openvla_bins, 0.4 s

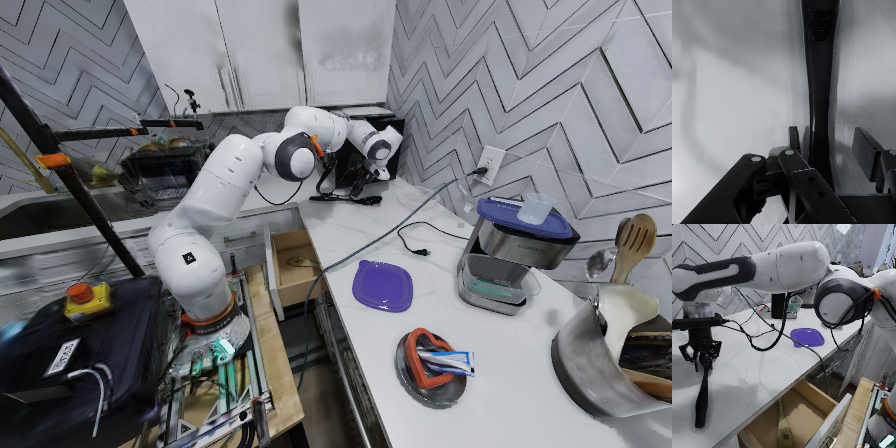R 72 -131 1023, -48 66 58, 15 -58 80, 44. Camera 515, -2 -82 -57

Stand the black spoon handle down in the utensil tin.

125 133 132 128 127 127 128
